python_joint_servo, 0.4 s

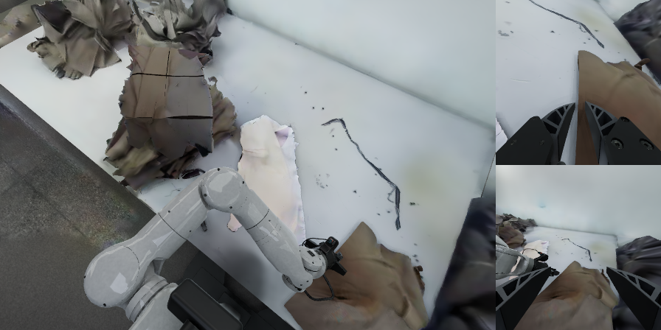R joints 23 60 4 -128 67 34 55, 255 -410 308, 89 36 -28, 38 -93 0, 89. L joints -8 -97 29 -93 -154 -25 50, 429 -199 43, 61 -33 -72, -18 -94 28, 26. Camera 124 -44 963, 38 28 -88, 60 -80 0
right.servo_j([0.406, 1.049, 0.075, -2.227, 1.162, 0.602, 0.951])
right.gripper.move(0.089)
left.servo_j([-0.139, -1.686, 0.506, -1.632, -2.684, -0.442, 0.865])
left.gripper.move(0.026)

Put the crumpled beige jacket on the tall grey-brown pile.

left.servo_j([-0.135, -1.690, 0.522, -1.655, -2.661, -0.456, 0.855])
left.gripper.move(0.027)
